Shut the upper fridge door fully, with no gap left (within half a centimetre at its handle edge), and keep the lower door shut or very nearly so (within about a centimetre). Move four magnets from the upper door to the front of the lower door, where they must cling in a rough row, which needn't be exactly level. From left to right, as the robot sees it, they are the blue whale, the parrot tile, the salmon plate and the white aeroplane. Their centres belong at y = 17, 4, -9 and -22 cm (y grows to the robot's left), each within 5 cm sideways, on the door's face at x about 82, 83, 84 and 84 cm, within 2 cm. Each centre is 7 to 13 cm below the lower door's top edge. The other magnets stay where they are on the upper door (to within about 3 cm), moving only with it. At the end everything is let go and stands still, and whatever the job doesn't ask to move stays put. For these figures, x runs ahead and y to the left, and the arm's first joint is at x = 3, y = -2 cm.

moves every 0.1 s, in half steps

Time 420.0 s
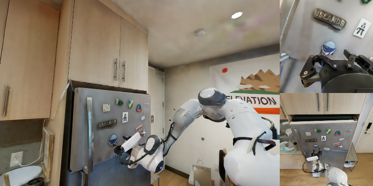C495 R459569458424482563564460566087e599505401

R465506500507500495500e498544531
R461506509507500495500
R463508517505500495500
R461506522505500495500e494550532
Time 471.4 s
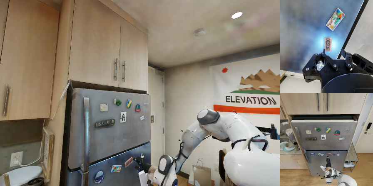C495 R489621487429500570480404480068e610533414

hold
hold
hold
hold
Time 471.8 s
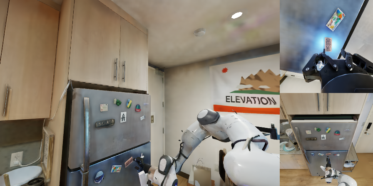C495 R489621487429500570480404480068e610533414

hold
hold
hold
hold
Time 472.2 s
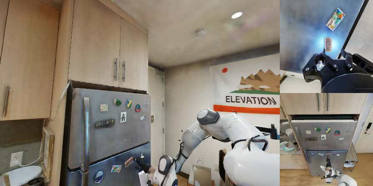C495 R489621487429500570480404480068e610533414

hold
hold
hold
hold
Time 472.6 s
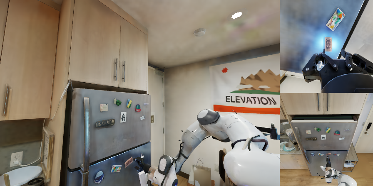C495 R489621487429500570480404480068e610533414

done
